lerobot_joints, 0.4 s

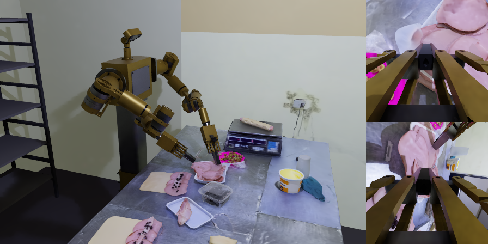R joints -35 93 -17 -104 1 118 22, 421 -160 78, 86 6 -51, 51 3 86, 0. L joints 30 98 -14 -54 -33 55 -37, 550 -81 47, 43 -45 -78, -73 -69 -1, 0. Camera 932 -1743 914, -32 88 -34, 94 34 0
{"right_j1.pos": -34.6, "right_j2.pos": 93.3, "right_j3.pos": -16.8, "right_j4.pos": -104.1, "right_j5.pos": 0.8, "right_j6.pos": 118.2, "right_j7.pos": 22.1, "right_grip.pos": 0, "left_j1.pos": 29.8, "left_j2.pos": 98.3, "left_j3.pos": -13.6, "left_j4.pos": -54.5, "left_j5.pos": -33.4, "left_j6.pos": 54.9, "left_j7.pos": -36.7, "left_grip.pos": 0}

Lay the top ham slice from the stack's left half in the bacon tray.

{"right_j1.pos": -44.9, "right_j2.pos": 107.0, "right_j3.pos": -22.9, "right_j4.pos": -89.8, "right_j5.pos": -8.3, "right_j6.pos": 124.6, "right_j7.pos": 23.9, "right_grip.pos": 0, "left_j1.pos": 29.8, "left_j2.pos": 98.3, "left_j3.pos": -13.6, "left_j4.pos": -54.5, "left_j5.pos": -33.4, "left_j6.pos": 54.9, "left_j7.pos": -36.7, "left_grip.pos": 0}
